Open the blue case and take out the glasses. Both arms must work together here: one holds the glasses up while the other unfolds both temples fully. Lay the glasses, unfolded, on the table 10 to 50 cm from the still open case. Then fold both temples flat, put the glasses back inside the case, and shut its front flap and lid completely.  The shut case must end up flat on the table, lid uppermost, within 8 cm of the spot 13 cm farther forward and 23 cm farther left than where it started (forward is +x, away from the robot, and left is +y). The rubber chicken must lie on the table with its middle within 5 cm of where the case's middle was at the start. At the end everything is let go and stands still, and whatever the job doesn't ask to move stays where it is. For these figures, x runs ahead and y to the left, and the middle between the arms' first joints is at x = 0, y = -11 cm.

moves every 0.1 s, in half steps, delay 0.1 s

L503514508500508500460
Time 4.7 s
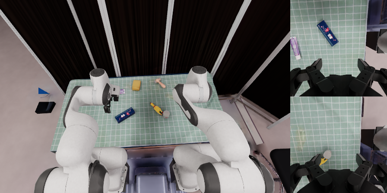C557 R567727380501600499503499400085e570641262 L441725378498600501501501400085e445641259

L506530513500514500460
L512568530499530498460
L515592542499544498460
L518608550499550498460
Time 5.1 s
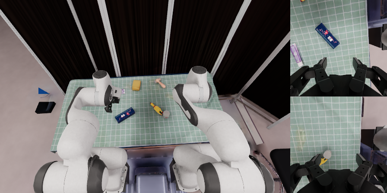C557 R567727380501600499503499400085e570641262 L443734381498600501484501401058e443638265

L518608550500550500460
L519606549500550500460
L518606550499552498466
L518606550499550498475
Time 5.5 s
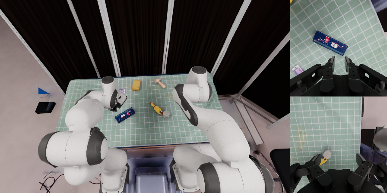C557 R567727380501600499503499400085e570641262 L446753390499600501453500412025e441633285

L516602551499548498484
L517586541499540498494
L514570536499534498500
L508542523500522500500
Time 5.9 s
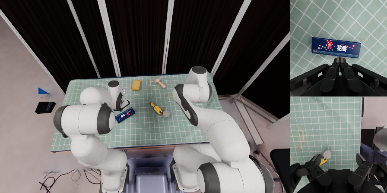C557 R567727380501600499503499400085e570641262 L450776400500600500423499436001e444635313

L505526516500512500500
L503510505500506500499
L500502504
L500502500
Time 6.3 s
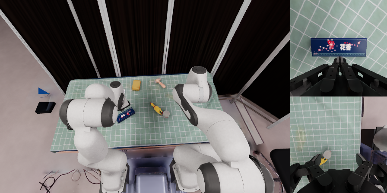C557 R567727380501600499503499400085e570641262 L451780402499600500418499443001e446637320

hold
L500508500
L501512502
L501516502
L502514503
L502514503
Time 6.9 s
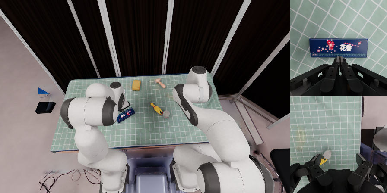C557 R567727380501600499503499400085e570641262 L451783402499600500418499443001e446637322

L502514503
L501514502
L501512502
L501510502
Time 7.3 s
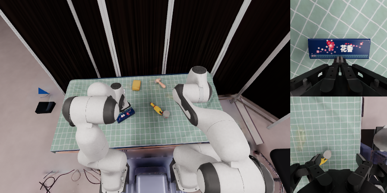C557 R567727380501600499503499400085e570641262 L451785402499600500418499443001e447638324

L501512502
L501512502
L501512502
L501508502
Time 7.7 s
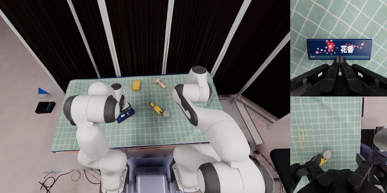C557 R567727380501600499503499400085e570641262 L451786402499600500418499443001e447639325

L500500500
hold
L500498500
hold
L500502500
L500504500
L495504508
L491502515
L487504520
L488506519
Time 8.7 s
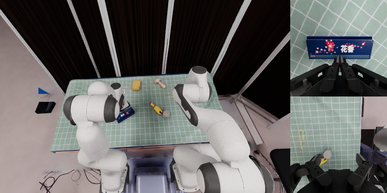C557 R567727380501600499503499400085e570641262 L450786404499600500418500443001e447639326

L489508516
L489510516
L491504513
L495498508
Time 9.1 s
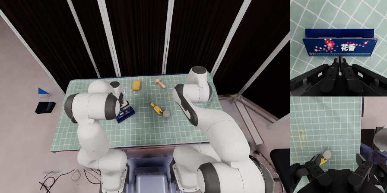C557 R567727380501600499503499400085e570641262 L448787408499600500418500443001e447640328

L500476500
L502458496
L514444474
L526446455
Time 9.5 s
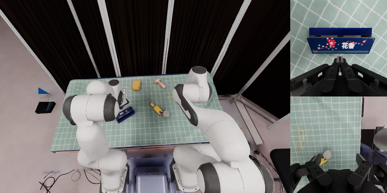C557 R567727380501600499503499400085e570641262 L448782408500600500418500443001e446639325

L540470439
L541490438
L533504448
L522522464
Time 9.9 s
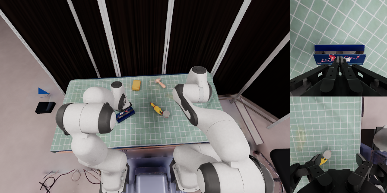C557 R567727380501600499503499400085e570641262 L456776397500600499418499443001e446635313

L515538476
L500542500
L488532522
L473512543
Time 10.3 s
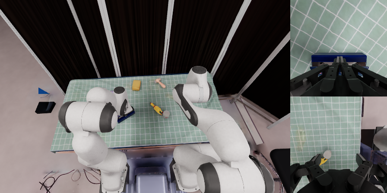C557 R567727380501600499503499400085e570641262 L458783393500600500418499443001e447636316

L469504544
L470506543
L472508542
L474514538
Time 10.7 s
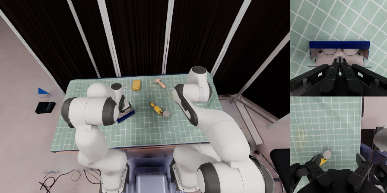C557 R567727380501600499503499400085e570641262 L452784402499600500418500443001e447638323

L477518534
L481524529
L481528526
L485534524
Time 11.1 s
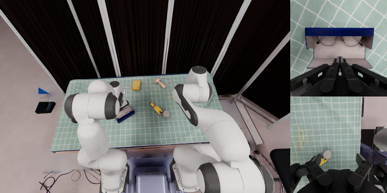C557 R567727380501600499503499400085e570641262 L448787408499600500418499443001e446640329

L488536522
L492528514
L498520508
L502490499
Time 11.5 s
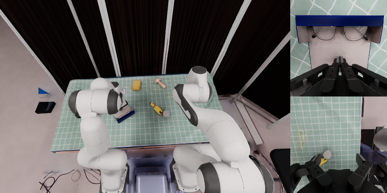C557 R567727380501600499503499400085e570641262 L445794412499600500418499443001e446644336

L506468494
L506454472497500502540
L506456454494500506540
L500476455494500509540
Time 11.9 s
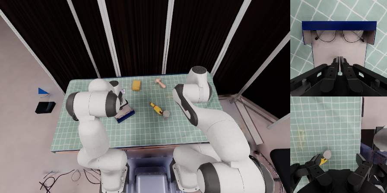C557 R567727380501600499503499400085e570641262 L446788409499600499418498443009e446642332

L497490469495500508536
L496500479497500507528
L498498482499500506519
L498496482498500504510
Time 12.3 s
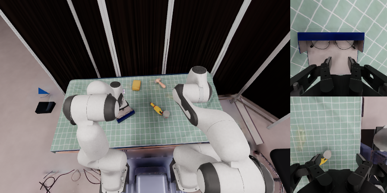C557 R567727380501600499503499400085e570641262 L446786403494600496418493443044e446639326

L498494485
L496496486498500504500
L498496485
L498498489
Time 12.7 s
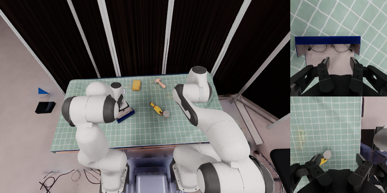C557 R567727380501600499503499400085e570641262 L446785400492600494418491444050e446638324

L498498494
hold
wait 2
L503502493
L506506487
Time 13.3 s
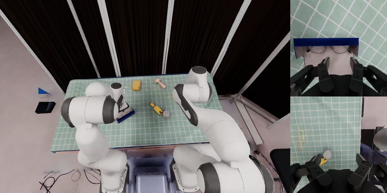C557 R567727380501600499503499400085e570641262 L445785399492600494418490444050e446638323

L512516481
L514522477
L510528486
L505530497
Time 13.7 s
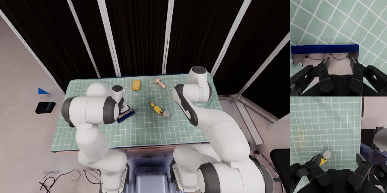C557 R567727380501600499503499400085e570641262 L448788395492599494418490444050e447638324

L499520506
L499512503
L499508503
L502508503498498501506
